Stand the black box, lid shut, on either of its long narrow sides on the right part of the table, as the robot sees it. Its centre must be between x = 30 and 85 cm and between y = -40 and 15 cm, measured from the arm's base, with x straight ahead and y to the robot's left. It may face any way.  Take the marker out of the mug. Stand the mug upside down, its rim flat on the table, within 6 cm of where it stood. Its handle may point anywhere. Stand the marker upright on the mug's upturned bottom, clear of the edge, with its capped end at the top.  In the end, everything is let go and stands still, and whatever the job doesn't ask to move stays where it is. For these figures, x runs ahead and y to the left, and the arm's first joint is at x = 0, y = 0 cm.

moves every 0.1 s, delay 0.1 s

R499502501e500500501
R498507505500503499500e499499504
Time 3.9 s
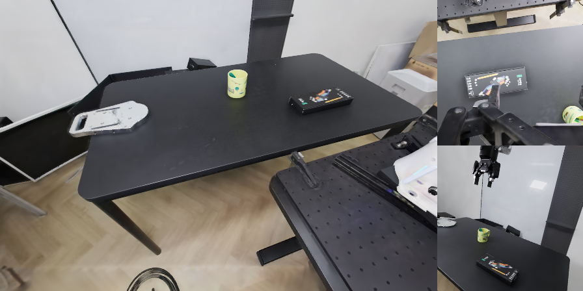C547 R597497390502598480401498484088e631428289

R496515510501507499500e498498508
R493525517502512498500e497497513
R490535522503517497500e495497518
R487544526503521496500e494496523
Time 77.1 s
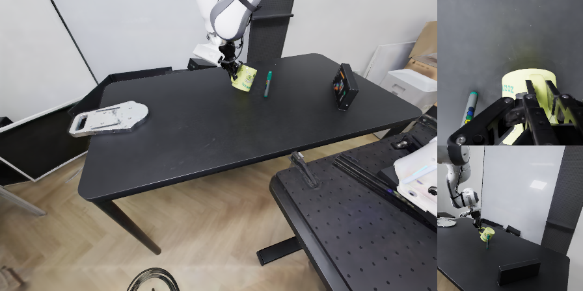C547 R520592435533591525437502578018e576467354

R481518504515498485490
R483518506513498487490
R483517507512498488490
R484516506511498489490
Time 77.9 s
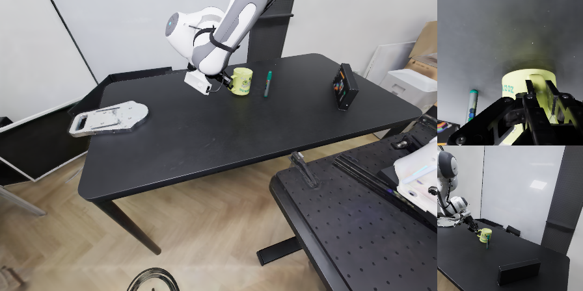C547 R516600433552575540438501578018e562482348

R487513504507497494490
R487513504507497494490
R488511503505497495490
R488509503504497497490
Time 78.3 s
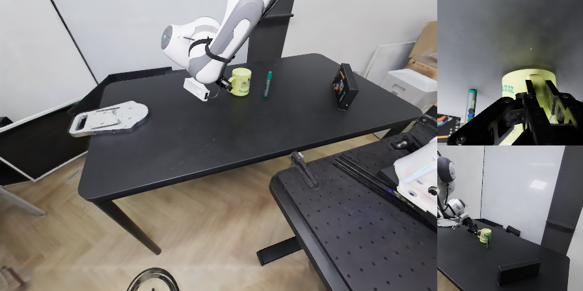C547 R516602433556571544438501578018e560486347

R489508503503497498527
R489507503502497499527
R490506503502497499527
R491507502501497499519
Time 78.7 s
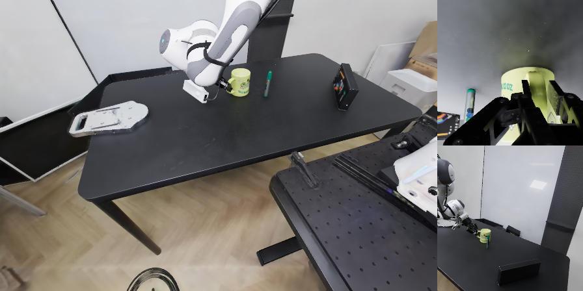C547 R515602434557569545438500578031e559488346

R492508500501497499509
R495507499
R497505499
hold
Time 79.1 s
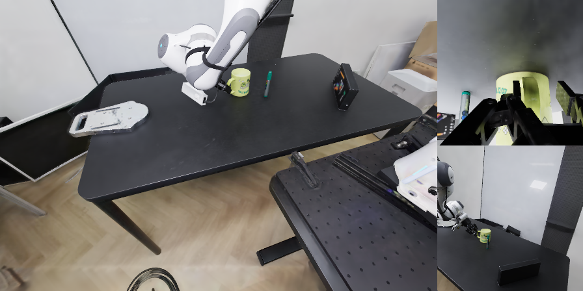C547 R513604434556568548435500576045e558491346

hold
R501498500
R501498500
R502499499
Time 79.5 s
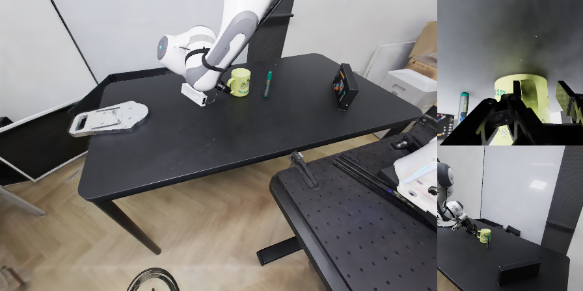C547 R513604434556568548435499576045e558491346

R499491497
R496484495
R491463491497501503500
R488445486494500505500
R490431484489500510500
R496425483484500515500
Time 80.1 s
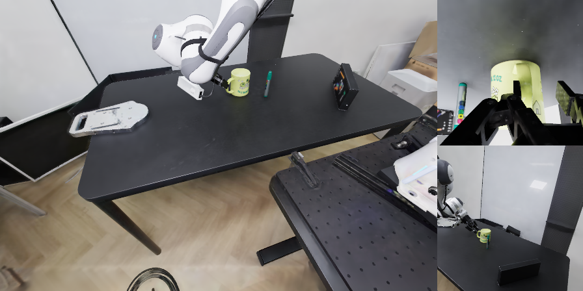C547 R509595434554569548436497576045e559486345

R515434484480500518500
R530446486479499520500
R545469487480499520500
R553487485482499518500
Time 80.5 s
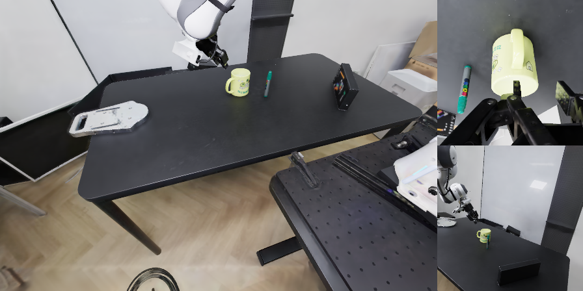C547 R511573435541584535437498578045e571466347

R554499483484498516500
R552504482486498515506
R550504482487498515506
R549503483487498516500
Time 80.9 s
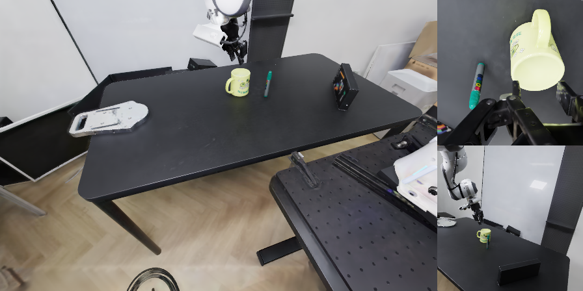C547 R527574436529593523437500578051e584454349

R549501485488498516500
R549499487488499516500
R540497488490499513500
R535497488492499512500
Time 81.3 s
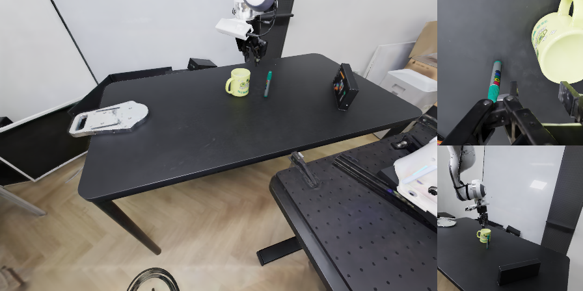C547 R540576435518597513437502577051e594448350

R528497488493499511500
R523498489494499511500
R516497490496499509500
R513497492497499508500
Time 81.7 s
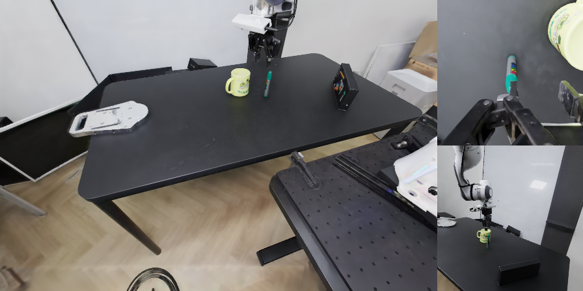C547 R551576435510599505437502577051e601445350

R511496492497499507500
R510496493497499507500
R510496494498500506500
R509496494499500506500
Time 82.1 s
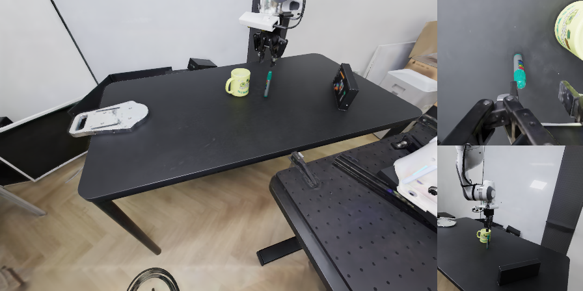C547 R554576434507600503436502577051e603444350

R508497494499500506500
R508497494498500506500
R508497494498500506500
R506496495499500505500
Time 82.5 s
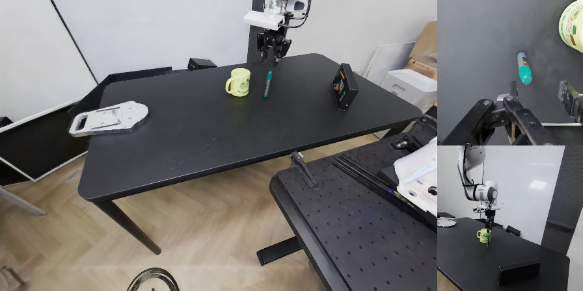C547 R557577434504600500436502577051e605443350

R503496495500500504500
R500495495501500504500
R499495494501500504500
R500495494500500504500
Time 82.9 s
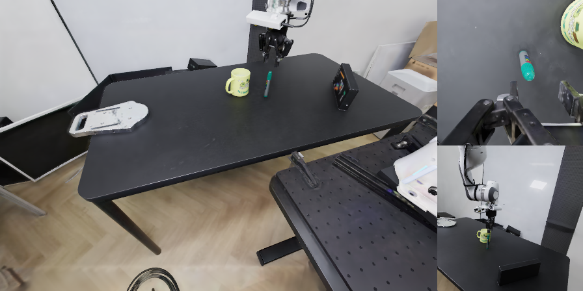C547 R557577434503600500436502577051e606443350

R500496495500500503500
R501496496e500495493
R501497497
R501498498
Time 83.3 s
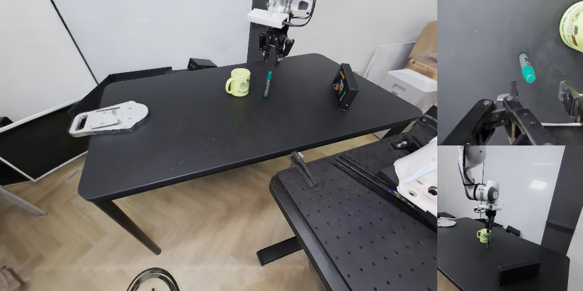C547 R557576433500600500436500577051e606442349

hold
hold
R499501501
R498501501
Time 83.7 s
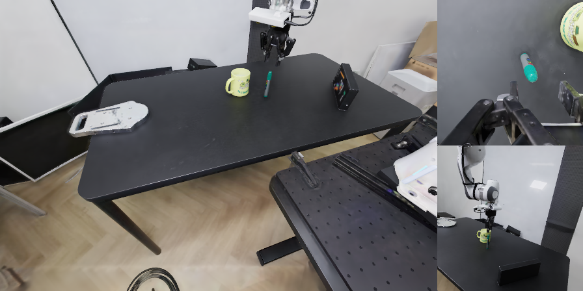C547 R558575432500600500436500577051e606442348

R499501501
R499501502
R500501502
R500501502
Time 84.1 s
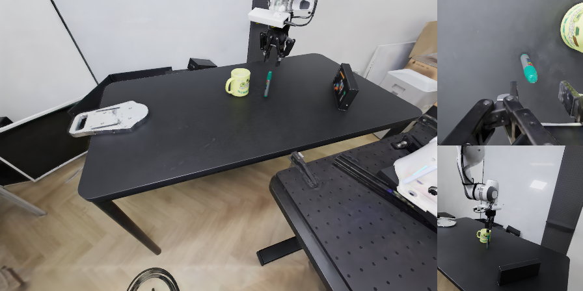C547 R557575433500600500436500577051e606442349

R499501502
R499501502
R499501502
R499501502
R499501501
R499501501
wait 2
R500509499
R501516497
R500525497
R501528498
R501528498
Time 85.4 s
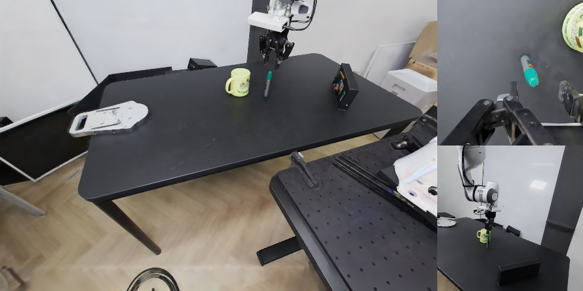C547 R557579432500600500436500577051e605443350

R502519498
R502515499
R502512500
R502510500
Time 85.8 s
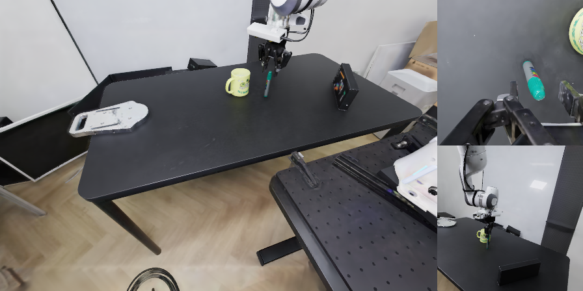C547 R557586432499600499436500577051e604446354

R502510500
R502509500
R502509501501500499495
R501509501502500499495
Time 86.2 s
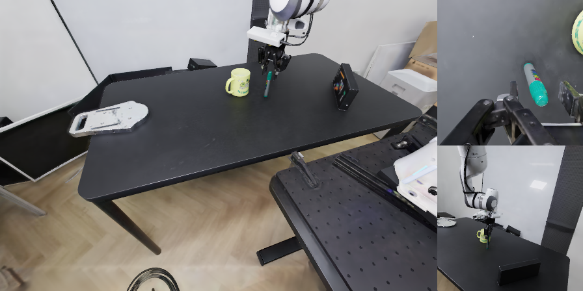C547 R557589432499600499436500577049e603448355

R501509501
R501506501
R502503500
R502501500
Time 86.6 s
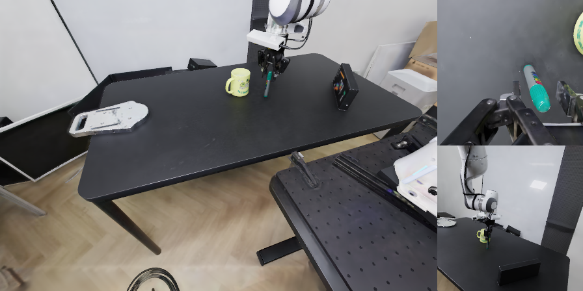C547 R557591432499600499436500577046e603448356

R502500501
R502500501
R502500500
hold
hold
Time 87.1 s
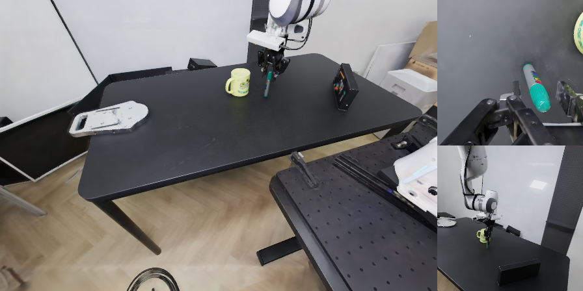C547 R557591432500600500436500577046e603449356

hold
hold
hold
hold
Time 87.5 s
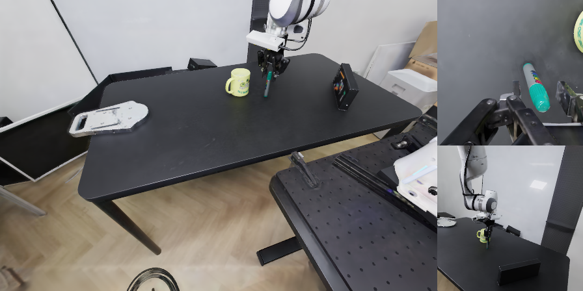C547 R557591432500600501436500577046e602449356

hold
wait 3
R500498500500500500460
R500498500500500500460
R500498500500500500460
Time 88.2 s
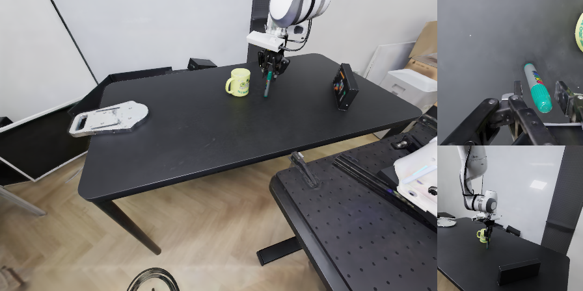C547 R558592432500600501436500577033e602449356

R500499500500500500467
R500499500500500500477
R500499500500500500482
R500499500500500500482
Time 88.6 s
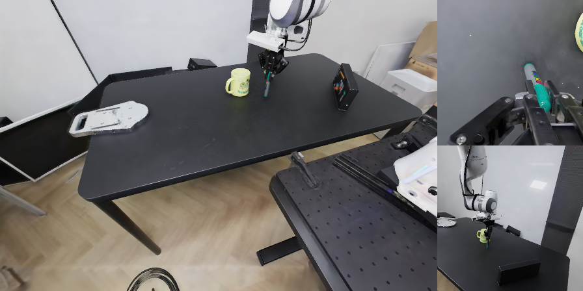C547 R557591432500600501436499577017e603448355

R500499500500500500482
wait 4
R501491500
R501483499
R501462499
R502444497
R501430495
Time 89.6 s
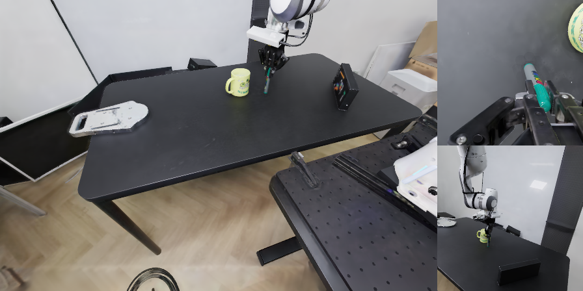C547 R557586433500600502436498577017e603446353

R499422494
R484428498497500501490
R469437503497500501490
R457461509496500502490
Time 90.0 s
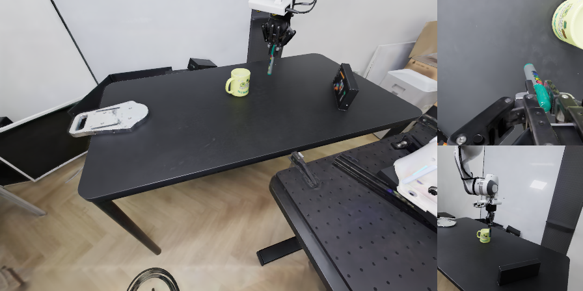C547 R556561434502600503436498577017e607439344

R450483513496500502490
R449499516496500502490
R448509519496500501490
R448513521496500501490
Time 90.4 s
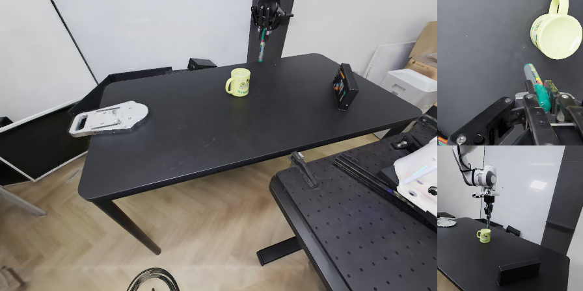C547 R543554437500600504436497577018e604440344

R455512520496501500490
R463518518496501500490
R471521516497500500490
R477522514
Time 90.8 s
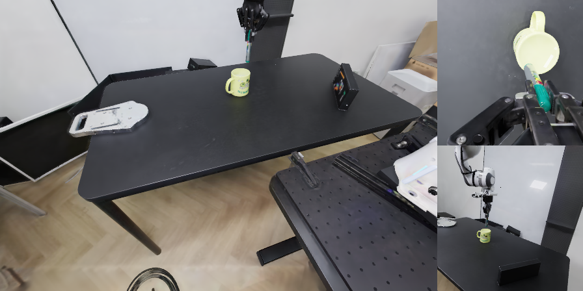C547 R532557441500600502436498577018e599445350

R484523510
R489521507
R492519505
R493517505
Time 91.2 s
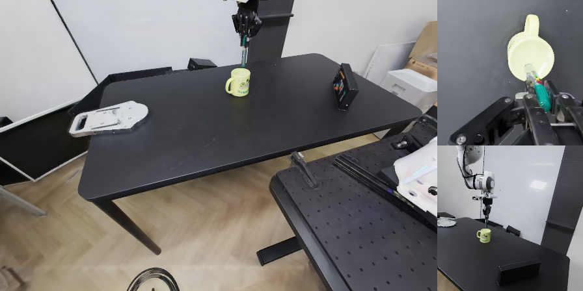C547 R530561442500600501436499577018e597449353

R492515505
R492515505
R492516505
R492516505
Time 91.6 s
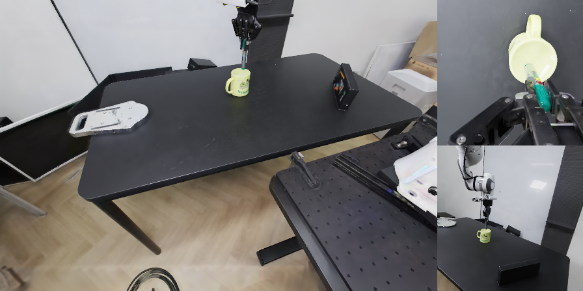C547 R530565442501600501436500577018e596450354

R493513505
R493511505
R493508505
R493507505
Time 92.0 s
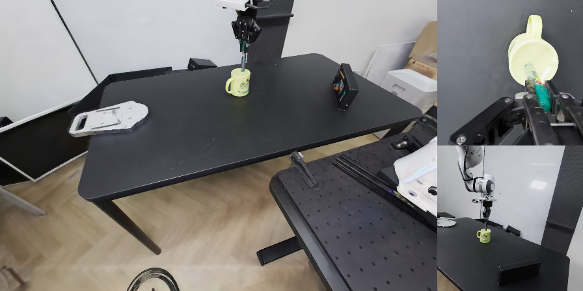C547 R530566442501600501436500577018e596451355

R493507505
R493507505
R494506504
R495505503
R497503502
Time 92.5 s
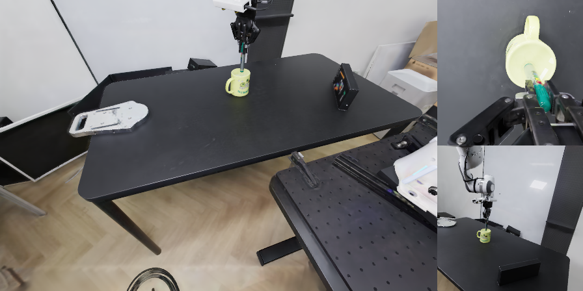C547 R529568443500600501436500577018e595452356

hold
hold
hold
R501501499
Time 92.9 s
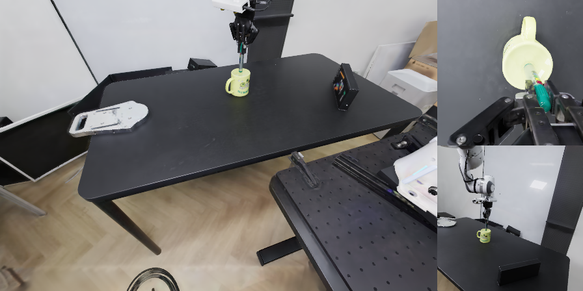C547 R528568444500600501436499577018e595453357

R501501499
R501501499
R501501499
R501501499
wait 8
R501501499500500500540
R501501499500500500540
R501501499500500500540
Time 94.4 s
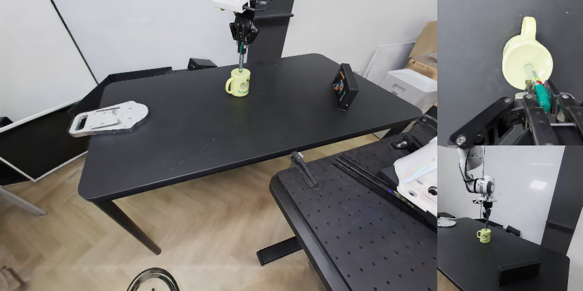C547 R528568444500600500436500577027e595453357

R501498500500500500539
R500494501501500500530
R500493501501500500521
R500493501501500500511
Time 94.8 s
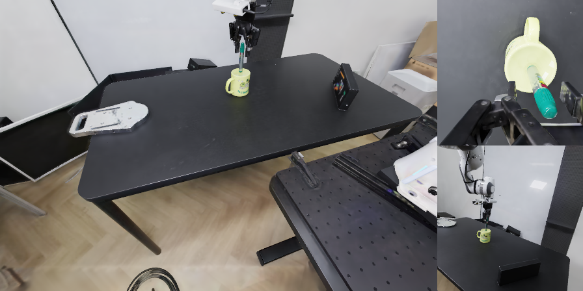C547 R528570443500600500436500577063e595453357

R500493501
R500494500
R500496500
hold
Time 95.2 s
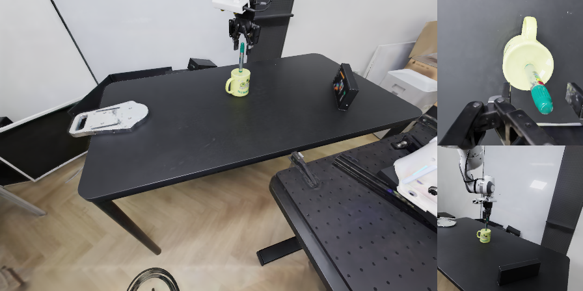C547 R528568444500600501436499577065e595453357

R501501498
R501501498
R501501498
R501501498
R501493498
R501485499
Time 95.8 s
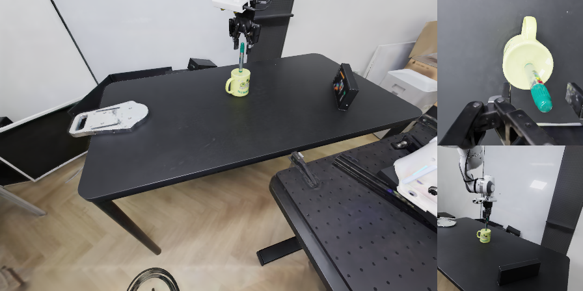C547 R528568444500600500436500577065e595452356

R500468499500500500507
R500454500500500500507
R499448500500500501509
R499449500
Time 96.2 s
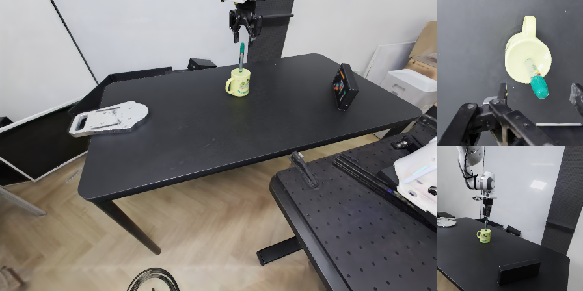C547 R529558444501600501436500577073e596450354

R498458500499500501505
R498466499
R497476500
R496483501
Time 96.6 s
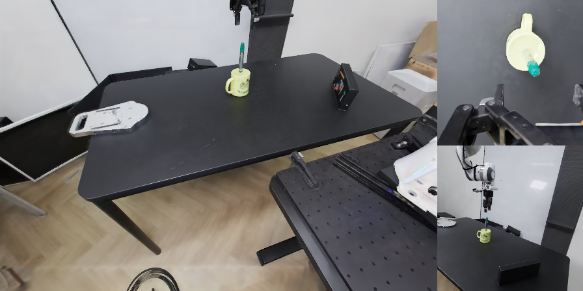C547 R529546443502600502436500577079e598446351

R496490501
R495495501498500503500
R495498500498500503500
R495499500498500503500
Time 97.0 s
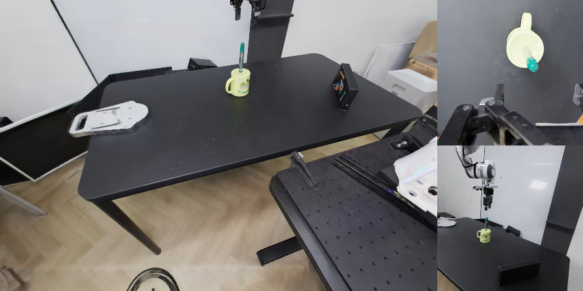C547 R529543444502600502436500577079e598446350

R495499500498500503500
R495499500498500503500
R496499501
R497499501
R498500501
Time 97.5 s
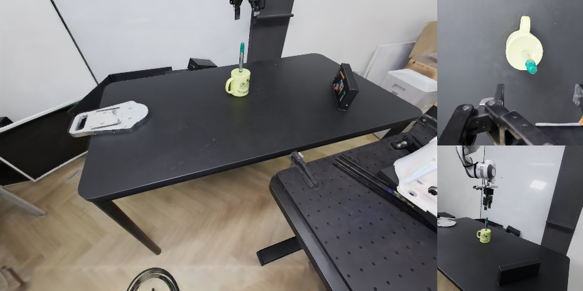C547 R529543443500600500437500578079e599446350

hold
R499502501
R499502501
R499502501
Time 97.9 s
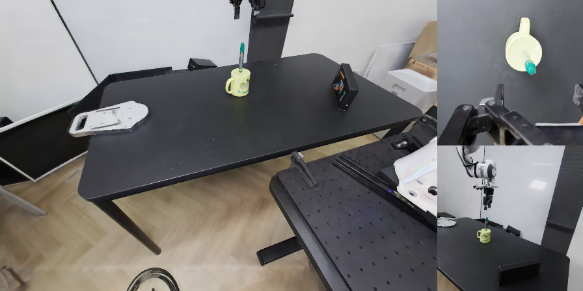C547 R528542443500600500436500577079e599446350

R499502501
hold
hold
hold
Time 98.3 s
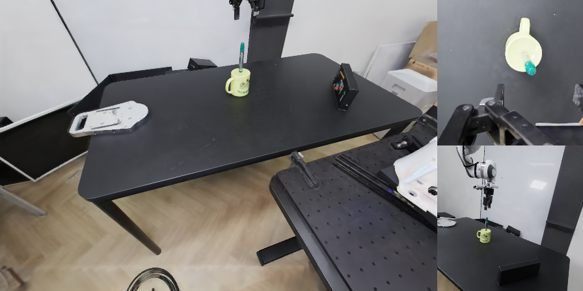C547 R528543443500600500436500577079e599446350

hold
hold
hold
hold
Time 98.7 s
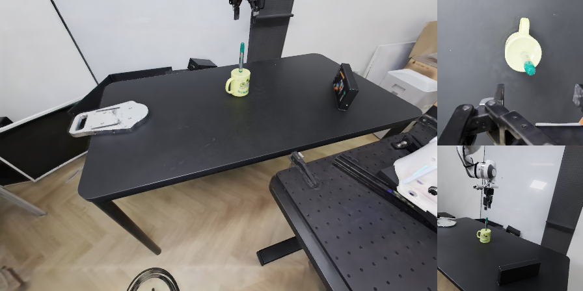C547 R528543444500600500436500577079e599446351

hold
hold
hold
hold
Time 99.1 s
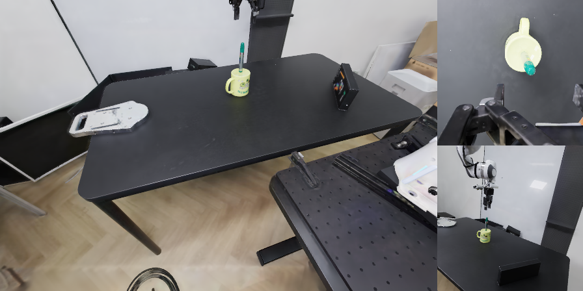C547 R528543444500600500436500577079e599446351

hold
hold
hold
hold
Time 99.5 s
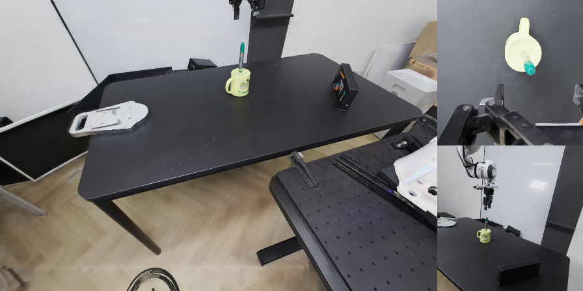C547 R528543444500600500436500577079e599446351

done
